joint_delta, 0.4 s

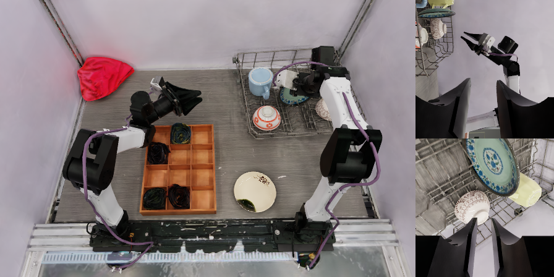R joints -5 104 94 -48 -3 -85, 464 -363 194, 54 2 -84, 83 -15 54, 17. L joints -18 103 51 57 38 -97, 403 41 248, 57 -82 5, 3 8 100, 30. Camera -170 -5 965, 49 1 -87, -1 -100 -2

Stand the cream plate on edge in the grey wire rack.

R432396371384362703509 L500500500500500500499
